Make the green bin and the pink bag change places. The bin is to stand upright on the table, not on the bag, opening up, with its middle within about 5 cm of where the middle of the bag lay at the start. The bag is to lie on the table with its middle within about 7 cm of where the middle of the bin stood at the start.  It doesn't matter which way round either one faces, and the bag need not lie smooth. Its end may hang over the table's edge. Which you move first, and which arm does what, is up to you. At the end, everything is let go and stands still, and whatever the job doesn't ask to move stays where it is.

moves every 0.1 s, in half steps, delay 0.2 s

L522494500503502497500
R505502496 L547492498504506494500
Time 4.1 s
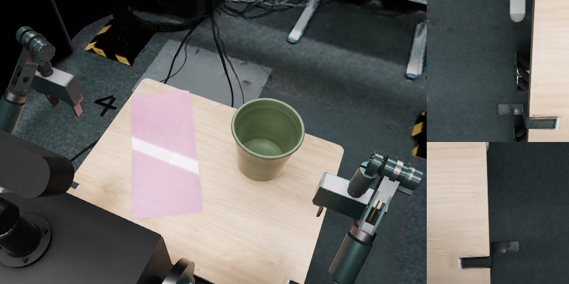C558 R581740341500600498591499459081e563722281 L388737428501600502591500458080e358722373

R505502496 L578486496507510491500
R504500498 L602480497509512490500
R504500498 L613480497510512487494
R504500498 L617480496512514487494
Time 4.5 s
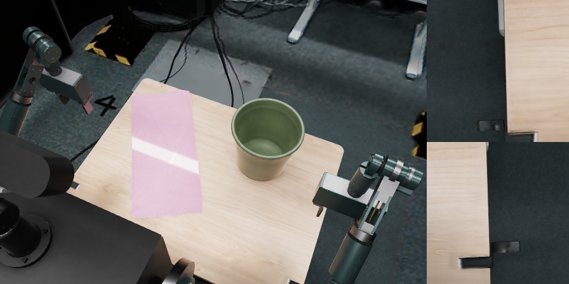C558 R581740341500600498591499459081e563722281 L403733429508599508588497453080e364721373

L619482495512514487495
L619484495512514487500
L619484495510514487495
L619486495510514487500
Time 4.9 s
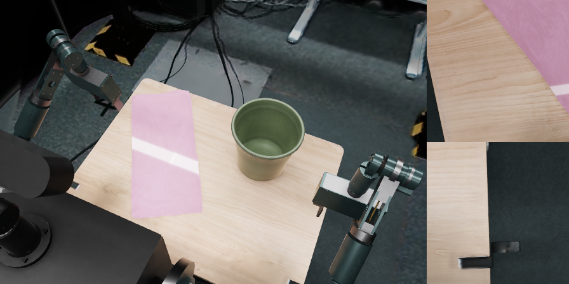C558 R581740341500600498591499459081e563722281 L429729429520597517583492445074e374719373

L619488495512514487500e518484517
L618492493513514488500e510482524
L615494496511512491495
L617494496509510490495
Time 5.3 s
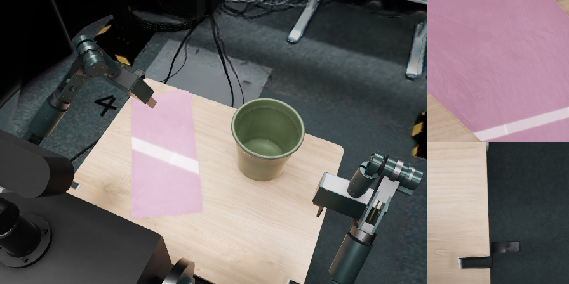C558 R581740341500600498591499459081e563722281 L455726429532592523577489437072e381715375

L618496493511512489495e524472523
L618498493511512489500e517466532
L615502496511512491500
L614502494510512492500
